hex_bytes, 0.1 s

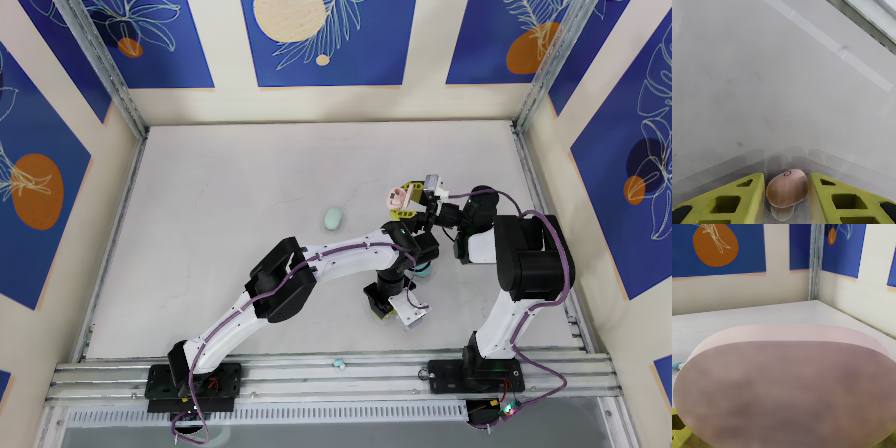R 133 796 537, -95 0 32, 32 0 95, 58. L 112 946 329, 3 96 -29, -82 -14 -56, 19. Camera 961, -1 86 52, 100 1 0

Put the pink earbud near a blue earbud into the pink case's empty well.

800800800800800800CF28008008008067F87FED8C
